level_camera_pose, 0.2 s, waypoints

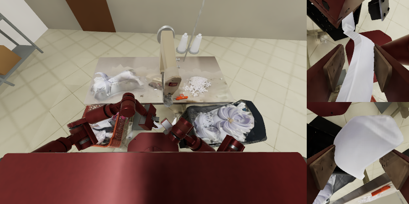R 121 698 162, 12 91 39, -65 -22 72, 52. L 22 643 161, 49 85 -22, -22 -13 -97, 31. Base. Head 0 63. Camera 703, 0 89 45, 100 0 0
R530674290512591539435478572052 L505661290549585478478487403031 B500500500 E500500

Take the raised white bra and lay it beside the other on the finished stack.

R530674290512591539435478572074 L505661290549585478478487403000 E500499
